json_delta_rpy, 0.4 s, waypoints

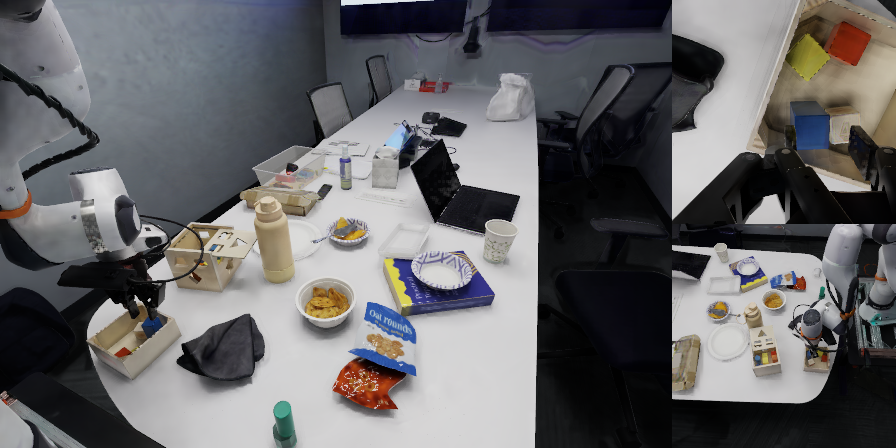R 320 233 89, -9 -1 -100, -30 96 2, 42. Camera 27 -412 649, 76 37 -53, 41 -91 -4

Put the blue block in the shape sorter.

{"arm": {"position": {"x": 4.0, "y": 1.8, "z": -9.7}, "rotation": {"roll": -0.1, "pitch": 0.1, "yaw": 0.0}, "grip": 0.48}}
